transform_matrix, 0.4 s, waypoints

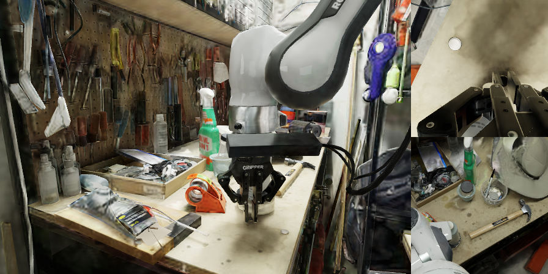R 459 37 17, 0 0 -100, 86 51 0, 14. Camera 313 492 264, 46 -87 -18, -88 -47 -2
matrix: -0.514 0.858 0.000 0.459 0.858 0.514 0.005 0.037 0.004 0.002 -1.000 0.017; gripper: 0.014

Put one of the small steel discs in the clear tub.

matrix: -0.514 0.858 -0.007 0.391 0.858 0.514 0.003 0.014 0.006 -0.004 -1.000 0.117; gripper: 0.000
